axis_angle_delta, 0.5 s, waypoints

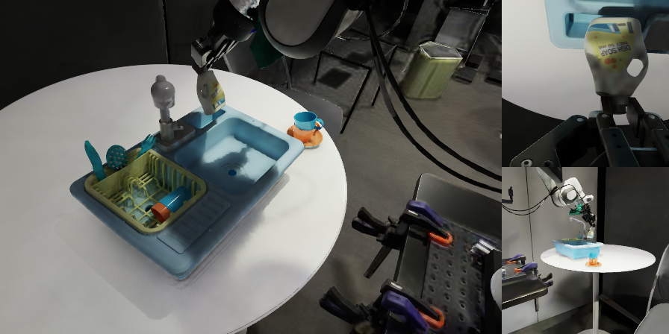R 686 -50 232, 55 -4 -84, 7 100 0, 18. Camera 338 432 524, 30 -66 -69, -87 -49 9

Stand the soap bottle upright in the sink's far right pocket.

position: 0.9 -1.1 -1.5; rotation: -0.06 -0.99 -0.14 12.6; gripper: 0.0
